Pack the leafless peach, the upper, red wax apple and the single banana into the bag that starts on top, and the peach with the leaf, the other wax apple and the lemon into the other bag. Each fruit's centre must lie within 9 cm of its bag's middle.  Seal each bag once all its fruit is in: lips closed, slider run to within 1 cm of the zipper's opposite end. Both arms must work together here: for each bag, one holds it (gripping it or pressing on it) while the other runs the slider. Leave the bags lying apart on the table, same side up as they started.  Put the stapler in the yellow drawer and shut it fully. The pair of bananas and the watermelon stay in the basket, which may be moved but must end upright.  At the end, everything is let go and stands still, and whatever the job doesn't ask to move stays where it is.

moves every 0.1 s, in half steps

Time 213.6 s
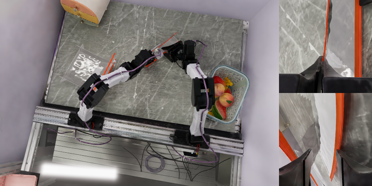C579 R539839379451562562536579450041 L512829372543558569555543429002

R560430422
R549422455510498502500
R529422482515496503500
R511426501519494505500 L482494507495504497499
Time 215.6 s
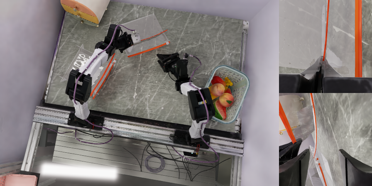C579 R530828368458538583519592467051 L490819384566564539535520409002

R487486519514524511500 L504480492497506497499
R483498511510522510500 L502480493497506497499
R481506508508520509500 L502478499
R481514505506520508500 L500482500
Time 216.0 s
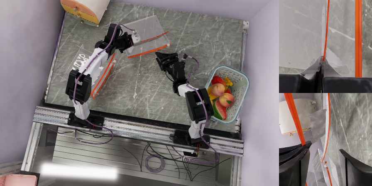C579 R527823369462529588513596474051 L491818383568564536532518407002

R484520505504518507500 L500488500
R485524504504518507500 L500492500
R491524505501516507500 L500492503
R495524504499514506500 L500492503
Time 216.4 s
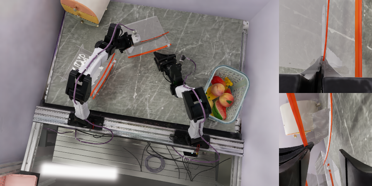C579 R525823369465525591510597477051 L491818383568564535532517407002

R498524504495512504505 L500492503
R498524504494510502500 L500492503
R497528503494508502500 L500492503
R496528501494506502500 L500494503
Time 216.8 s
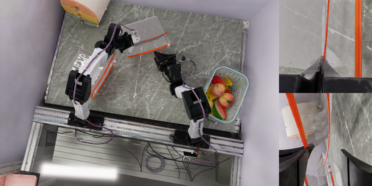C579 R525823369468524591509597477055 L491817383568564536532518407002

R496526501494506502500
R498516501
R503504503
hold
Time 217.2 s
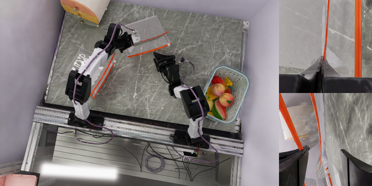C579 R525826369470526592507596475055 L491817383569563536532518407002

hold
hold
R494502518
R488504536
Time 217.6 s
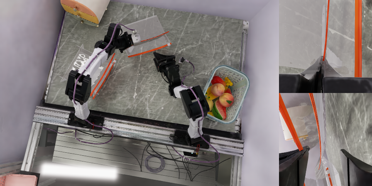C579 R525827370470527591507596474055 L491817383569563536532518407002

R484504550
R482496554
R484492547
R490496532
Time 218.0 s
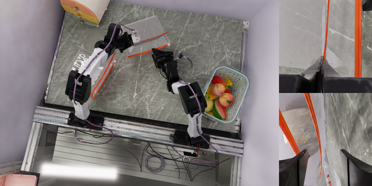C579 R522828376470525592507597476055 L491817383569563536532518407002

R492500525
R493500523
R492500525
R492498528
